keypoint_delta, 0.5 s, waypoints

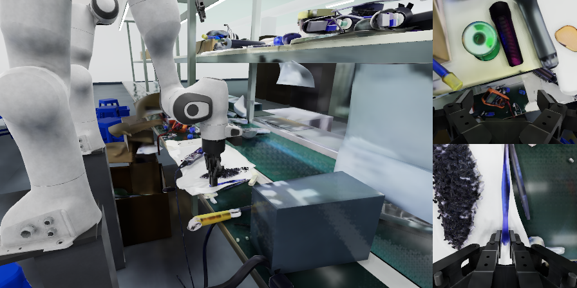R -10 372 677, -1 100 0, 36 0 -93, 10. L -69 -217 1341, 24 97 4, 15 0 -99, 85. Camera 399, 0 34 94, 100 0 0

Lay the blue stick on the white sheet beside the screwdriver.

R510304572511501493506500512 L500500500500500495499500504
